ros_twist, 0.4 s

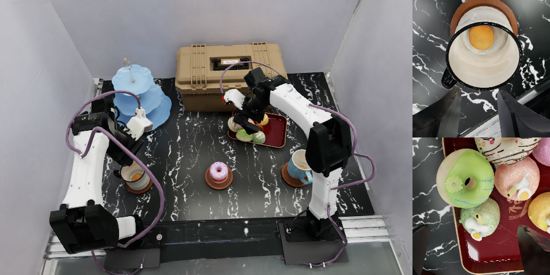R 388 -124 117, 16 32 -93, 94 -32 5, 75. L 225 312 185, 23 -21 -95, -70 -71 -1, 32. Camera -163 50 934, 52 0 -86, -4 -100 -2

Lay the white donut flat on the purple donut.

right_twist: {linear: {x: 0.050, y: 0.050, z: -0.017}, angular: {x: 0.04, y: -0.06, z: 0.22}}
right_gripper: {position: 0.076}
left_twist: {linear: {x: 0.000, y: 0.000, z: 0.000}, angular: {x: 0.00, y: 0.00, z: 0.00}}
left_gripper: {position: 0.031}
